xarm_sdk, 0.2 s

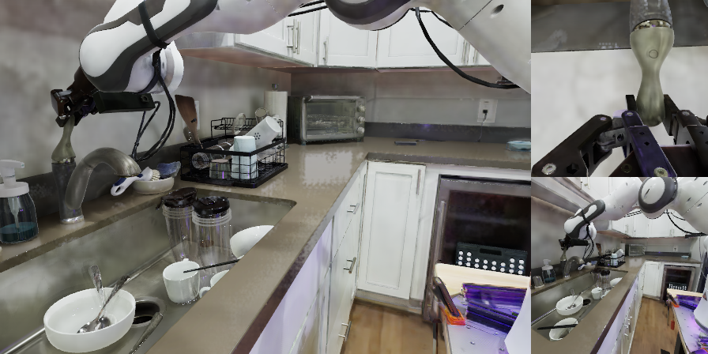R 926 -49 236, 76 -5 -65, 7 100 1, 28. Camera 233 519 302, 35 -90 -24, -93 -36 1
arm.set_servo_cartesian([926.3, -49.3, 236.0, 179.0, 49.6, 175.0])
arm.set_gripper_position(267)

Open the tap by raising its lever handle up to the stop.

arm.set_servo_cartesian([931.6, -52.2, 232.1, 180.0, 50.4, 176.4])
arm.set_gripper_position(2)
